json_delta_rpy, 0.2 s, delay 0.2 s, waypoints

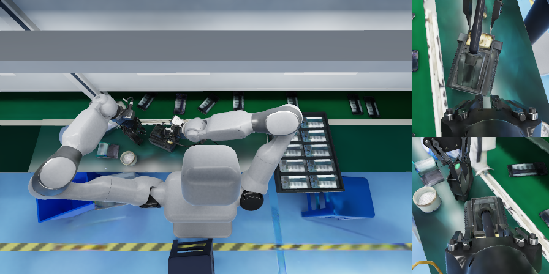R 322 184 184, 21 57 -80, 90 -44 -8, 40. L 337 318 170, -6 -30 -95, -98 18 1, 12. Camera -36 -21 1188, 32 0 -95, -1 -100 0

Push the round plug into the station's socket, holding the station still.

{"right": {"position": {"x": -20.2, "y": -29.9, "z": 70.0}, "rotation": {"roll": -1.1, "pitch": -2.4, "yaw": 6.9}}, "left": {"position": {"x": 0.8, "y": -0.6, "z": 0.9}, "rotation": {"roll": -0.5, "pitch": -0.3, "yaw": -0.5}, "grip": 0.12}}
